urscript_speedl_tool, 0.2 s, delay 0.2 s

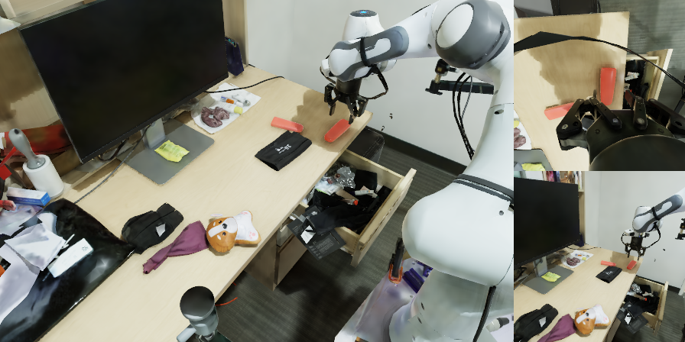R 276 765 985, 0 100 0, 77 0 -64, 67. Camera 830, 0 72 70, 100 0 0

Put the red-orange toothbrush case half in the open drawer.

speedl(in_tool([-0.013, 0.000, 0.074, -0.01, -0.01, 0.03]), a=5)
rq_move(60)
